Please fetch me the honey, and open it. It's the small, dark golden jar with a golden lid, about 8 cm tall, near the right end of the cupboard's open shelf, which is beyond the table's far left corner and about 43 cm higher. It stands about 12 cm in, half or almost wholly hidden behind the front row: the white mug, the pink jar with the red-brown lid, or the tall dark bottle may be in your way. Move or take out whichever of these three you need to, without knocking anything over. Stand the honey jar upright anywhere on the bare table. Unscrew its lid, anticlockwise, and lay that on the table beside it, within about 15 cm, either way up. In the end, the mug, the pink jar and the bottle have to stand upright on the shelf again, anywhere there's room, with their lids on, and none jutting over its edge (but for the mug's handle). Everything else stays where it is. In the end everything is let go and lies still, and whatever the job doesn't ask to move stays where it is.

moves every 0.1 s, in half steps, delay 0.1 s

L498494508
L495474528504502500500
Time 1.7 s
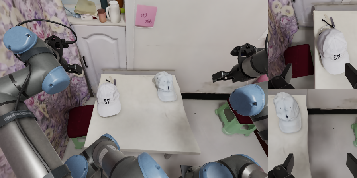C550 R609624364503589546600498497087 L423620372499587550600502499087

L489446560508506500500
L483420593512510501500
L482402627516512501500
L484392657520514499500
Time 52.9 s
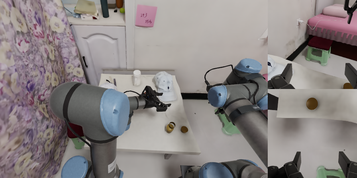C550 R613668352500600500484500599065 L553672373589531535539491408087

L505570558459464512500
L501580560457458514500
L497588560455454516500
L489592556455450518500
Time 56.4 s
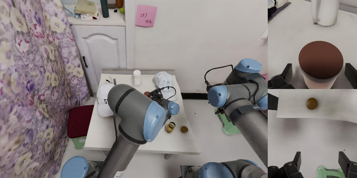C550 R613668352500600500484500599065 L524718410456557569584500554087

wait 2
L500500500500500500460
L500500500500500500460
L500500500500500500460
L500500500500500500460
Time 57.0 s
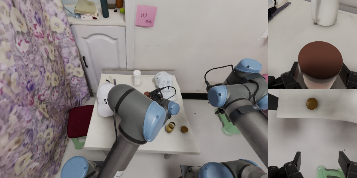C550 R613668352500600500484500599065 L524718410456557569584500554062

L500500500500500500460
L500500500500500500460
L500500500500500500460
hold
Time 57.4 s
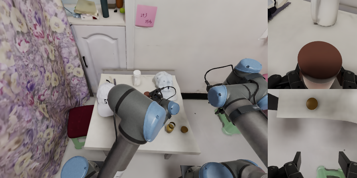C550 R613668352500600500484500599065 L524718410456557569584500554056

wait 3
L500482500
L500464500
L494436506
L489424512500502500490
L468414535500506500490
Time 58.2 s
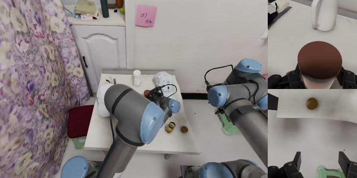C550 R613668352500600500484500599065 L524709411456557569584500554056

L453414552500510500490
L437412569500514500490
L435412571500514500490
L430412575500514500490
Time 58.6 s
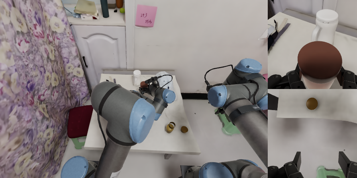C550 R613668352500600500484500599065 L516696420461557572588500548056

L432412573500514500490
L432410575500514500490
L434410573502514500490
L434410575502514500490
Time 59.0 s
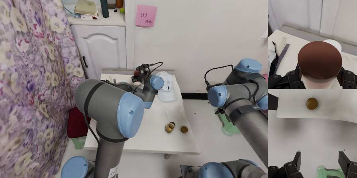C550 R613668352500600500484500599065 L502678435468557575592500539056

L434412573502514500490
L432410575500514500490
L432410573500514500490
L432410573500514500490
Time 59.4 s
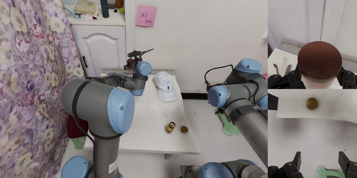C550 R613668352500600500484500599065 L492665447474557578595500532056

L432412573500514500490
L432412573500514500490
L432410573500514500490
L432410573502514500490
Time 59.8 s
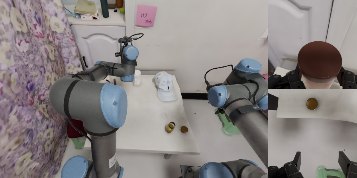C550 R613668352500600500484500599065 L480649460481558580597500523056

L432410573502514500490
L432412573502514500490
L432412573500514500490
L432416573500514500490
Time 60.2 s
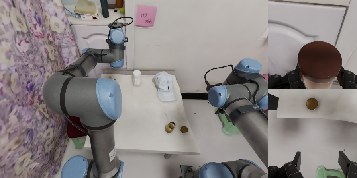C550 R613668352500600500484500599065 L468633474489557582599500514056

L432414573500514500490
L432416573500514502490
L432416573500514502490
L435418571500514500490
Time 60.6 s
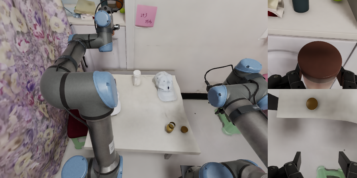C550 R613668352500600500484500599065 L456617487496557582600500505056

L437420569500514500490
L451438554500510500490
L462456540500508500490
L481482519
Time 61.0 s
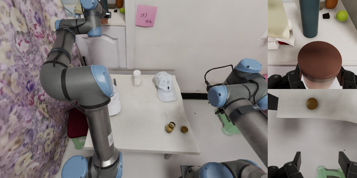C550 R613668352500600500484500599065 L446603499503557582600500497056

L490492510
hold
hold
L499502514
L500510550
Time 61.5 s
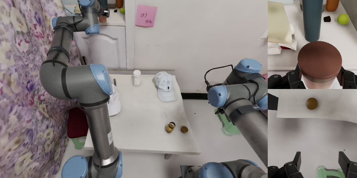C550 R613668352500600500484500599065 L444602500504557582600500496056

L502522590
L505534612
L505540602
L505532570
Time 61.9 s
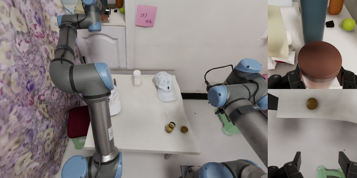C550 R613668352500600500484500599065 L445606515504557582600500496056

L504518532
L502506508
hold
hold
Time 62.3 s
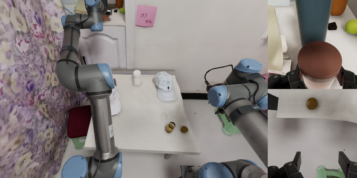C550 R613668352500600500484500599065 L445609522504557582600500496056

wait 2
L500504500
L500508500
L500506500500500500516
L500500498500500500516
L500500498500500500516
L500500500500500500511
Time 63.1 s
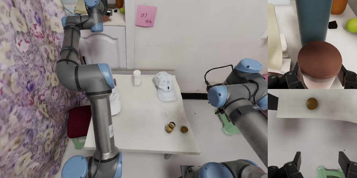C550 R613668352500600500484500599065 L445611522504557582600500496072

hold
hold
hold
hold
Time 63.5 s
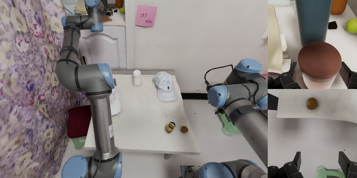C550 R613668352500600500484500599065 L445610522504557582600500496072

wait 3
L501492486
L499482472
L499458444
L495442428
L494430410
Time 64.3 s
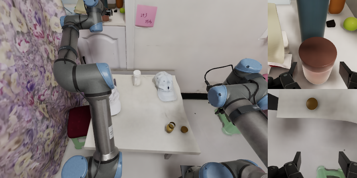C550 R613668352500600500484500599065 L445607516504557582600500496072

L495428406
L494428408
L494432412
L495448432
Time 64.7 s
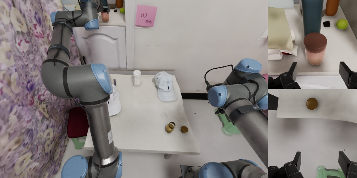C550 R613668352500600500484500599065 L444596500504557582600500496072

L496460450
L499478476
L499488488
L500496498
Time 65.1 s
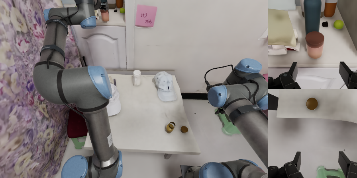C550 R613668352500600500484500599065 L444590492504557582600500496072

L500494498
L500494498
L500494498
L500494498
hold
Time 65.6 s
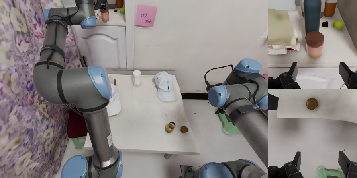C550 R613668352500600500484500599065 L444589491504557582600500496072

hold
L508512502
L530548509498496500500
L567602515496490500500
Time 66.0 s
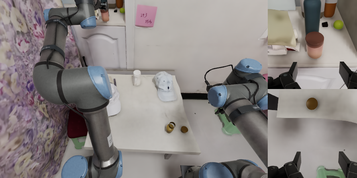C550 R613668352500600500484500599065 L445590491504557582600500496072

L605658515492484500500
L636702503492480500500
L659730478494478500500
L675746444498476502500
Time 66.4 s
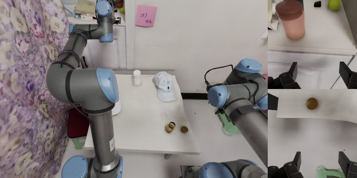C550 R613668352500600500484500599065 L464618493495560580600500506072

L614660453500486502500
L612656429502484502500
L617664398504482502500
L607648405502484502500
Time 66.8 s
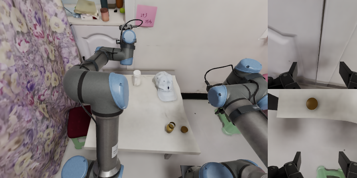C550 R613668352500600500484500599065 L487650482486559579598501517072

L587630394506486502500
L578624374510486502500
L595654324512482503500
L564616343512484503500
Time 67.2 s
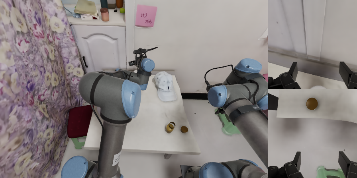C550 R613668352500600500484500599065 L505676459477555580596501527072

L542584374510488500500
L522550419508494500500
L510522462
L502508490
